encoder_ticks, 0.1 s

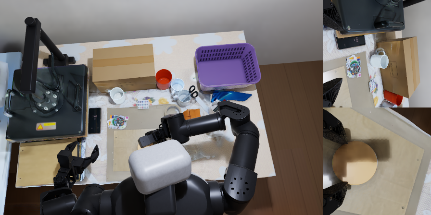R joints -71 -28 106 -117 -37 48 22, 244 51 28, -14 40 -91, 94 34 1, 76. L joints 56 7 48 -160 27 49 -33, 266 335 215, 78 -22 -59, -26 -97 1, 92. Camera 77 -13 1296, 29 -2 -96, -9 -100 -1
1245,1724,3255,718,1627,2599,2302,76,2687,2128,2596,222,2355,2611,1676,92

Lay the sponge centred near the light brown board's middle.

1256,1729,3266,737,1638,2586,2302,70,2687,2128,2596,222,2355,2611,1676,92
